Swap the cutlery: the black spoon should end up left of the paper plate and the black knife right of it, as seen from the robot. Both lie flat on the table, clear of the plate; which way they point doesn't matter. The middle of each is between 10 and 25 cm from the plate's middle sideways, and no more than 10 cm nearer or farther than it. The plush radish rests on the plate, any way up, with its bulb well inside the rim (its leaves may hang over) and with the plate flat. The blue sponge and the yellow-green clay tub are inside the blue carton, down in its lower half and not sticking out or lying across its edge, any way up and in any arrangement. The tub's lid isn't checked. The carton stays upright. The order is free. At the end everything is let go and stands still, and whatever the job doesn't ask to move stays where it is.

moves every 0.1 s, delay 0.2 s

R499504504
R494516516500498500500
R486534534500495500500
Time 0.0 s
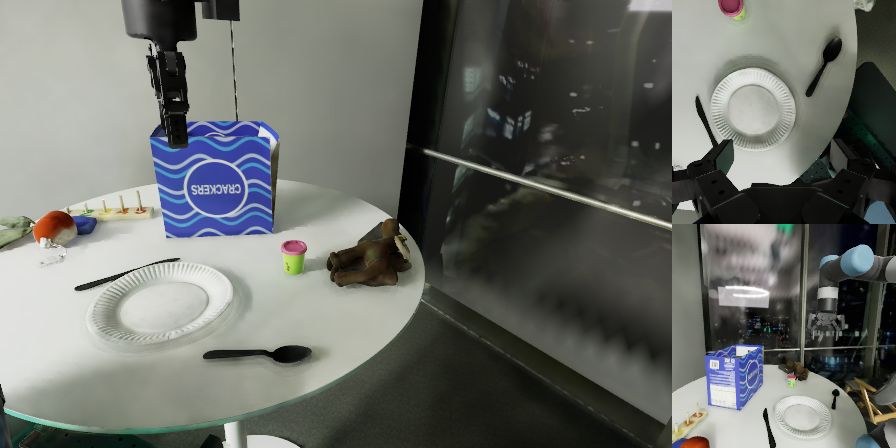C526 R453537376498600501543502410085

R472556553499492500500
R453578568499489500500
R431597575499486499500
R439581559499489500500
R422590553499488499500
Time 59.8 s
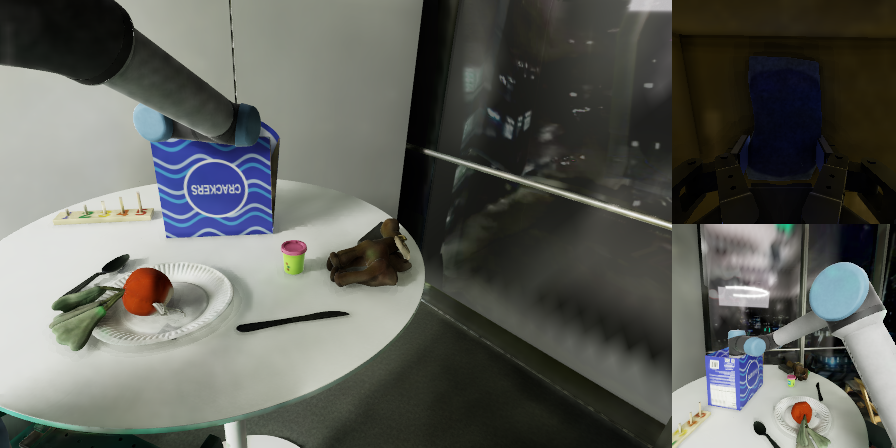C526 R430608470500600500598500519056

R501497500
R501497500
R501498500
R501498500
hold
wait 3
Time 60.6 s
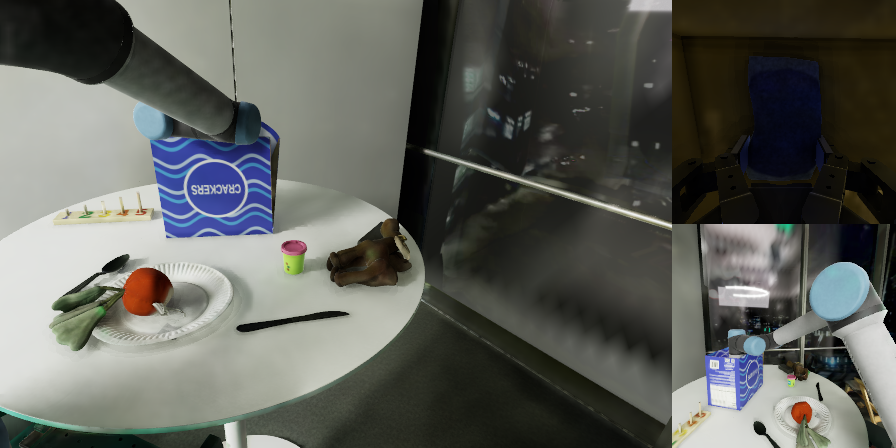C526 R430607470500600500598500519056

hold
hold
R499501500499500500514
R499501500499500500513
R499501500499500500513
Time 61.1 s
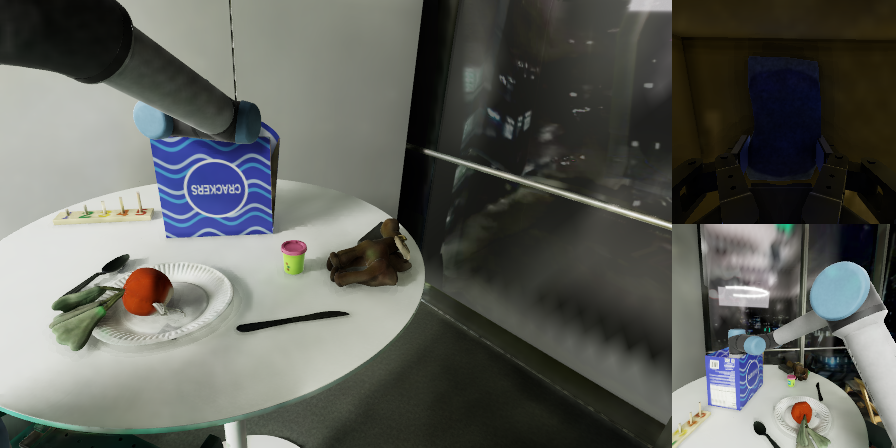C526 R430607470500600500598500519056

R499501500500500500513
R499501500500500501513
hold
hold
hold
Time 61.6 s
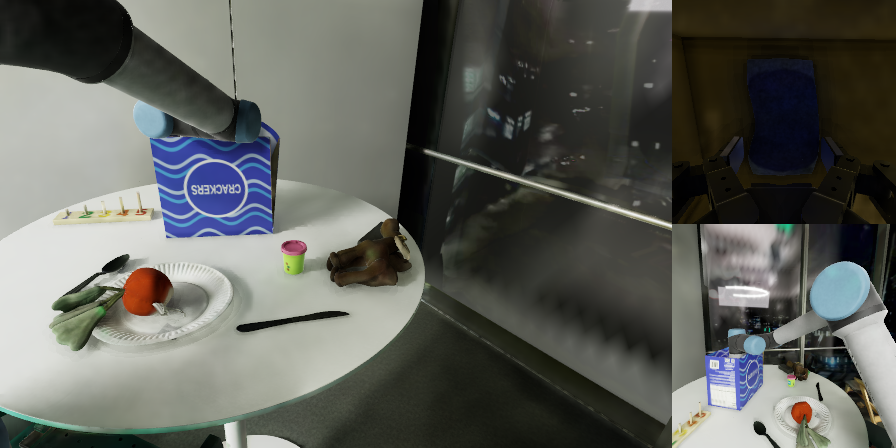C526 R430606470500600500598500519069

hold
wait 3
R503493500
R507471501
R513440500
R518403497
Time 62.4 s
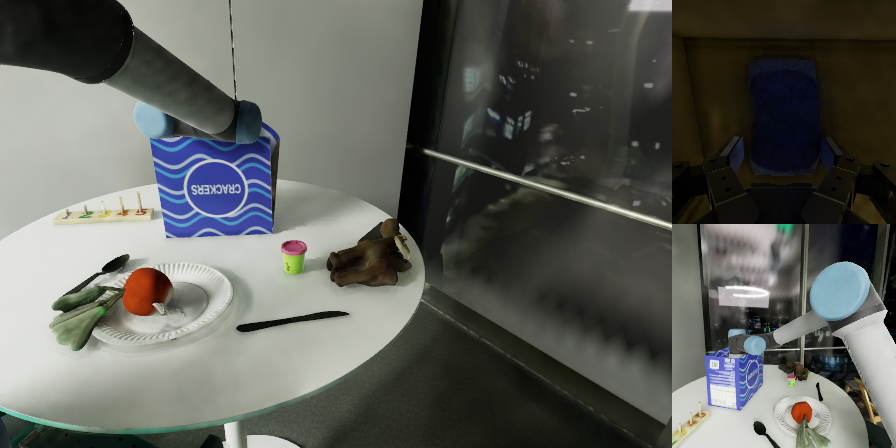C526 R430606470499600500598501519069

R522372490
R518390490
R517380482
R514379474
R512381469
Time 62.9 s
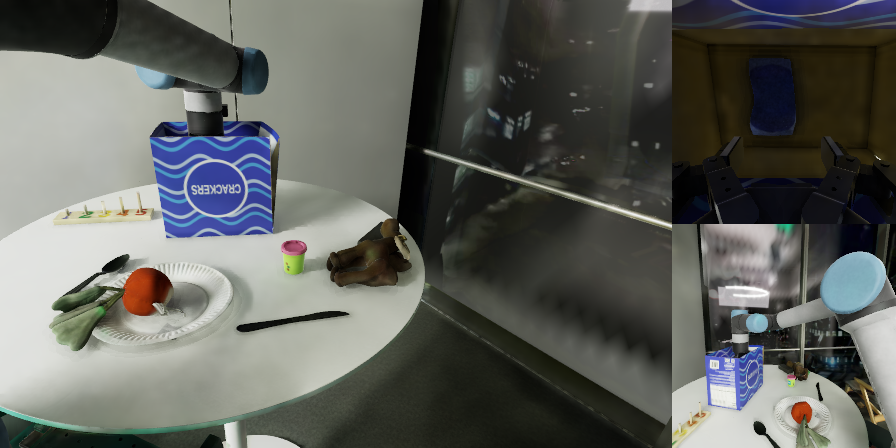C526 R435582469499600499598501519069

R509399470
R506427477
R503454485
R501473491
R500484495
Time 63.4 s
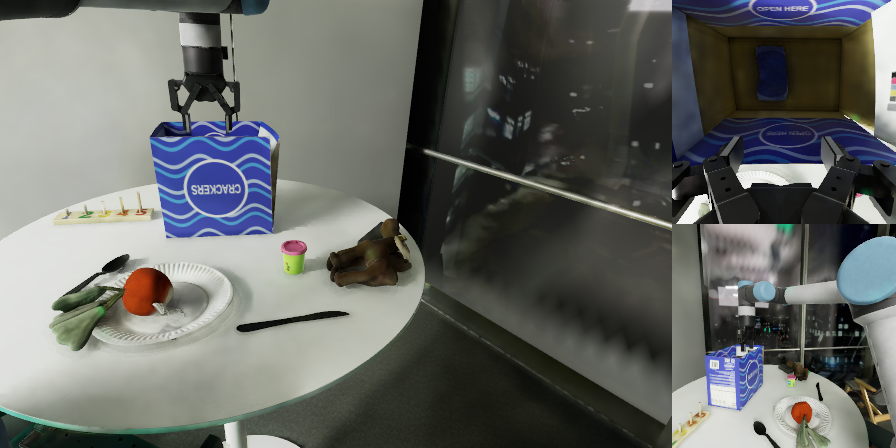C526 R438552462499600499598501519069

R500489497
R500492498
R500493499
R500495500
R500497500
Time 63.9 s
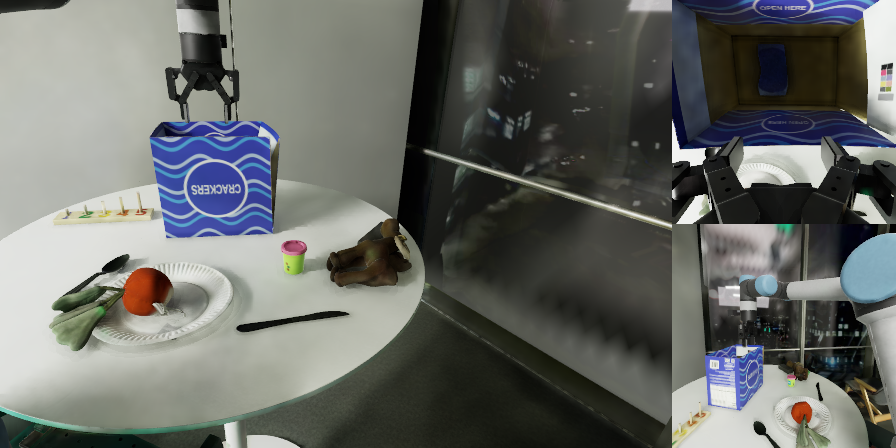C526 R439548460499600499598501519069

hold
hold
hold
R500502500
R500502500
